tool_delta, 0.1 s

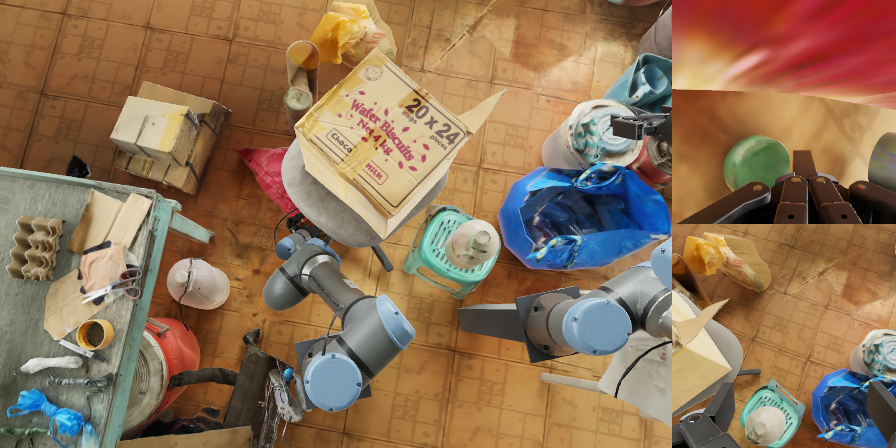R 534 859 334, -9 87 48, 98 0 19, 87. L -45 2066 332, 46 78 43, 64 -62 46, 0. Camera 2105, 0 99 16, 100 0 0

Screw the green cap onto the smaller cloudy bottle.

L498500511500500500500
